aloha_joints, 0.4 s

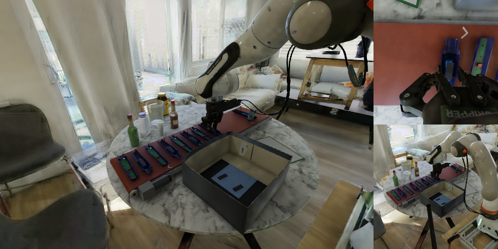R joints 10 39 -17 -98 16 135 -16, 672 -65 61, 0 1 -100, -1 100 1, 37. Camera 118 510 510, 71 -53 -46, -60 -80 -3
[0.172, 0.678, -0.305, -1.707, 0.278, 2.353, -0.286, 0.42]

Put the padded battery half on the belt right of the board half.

[0.173, 0.675, -0.306, -1.711, 0.275, 2.352, -0.285, 0.67]
